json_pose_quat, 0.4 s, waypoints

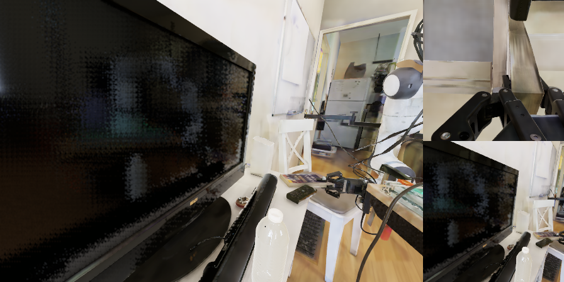R 490 157 16, 13 99 -10, 1 10 100, 32. Camera -347 527 403, 94 22 -24, 24 -97 3
{"arm": {"position": [0.490, 0.157, 0.016], "rotation": [0.043, 0.046, 0.739, 0.671], "gripper": 0.032}}

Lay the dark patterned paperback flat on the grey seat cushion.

{"arm": {"position": [0.512, 0.154, 0.056], "rotation": [0.080, 0.090, 0.742, 0.659], "gripper": 0.000}}
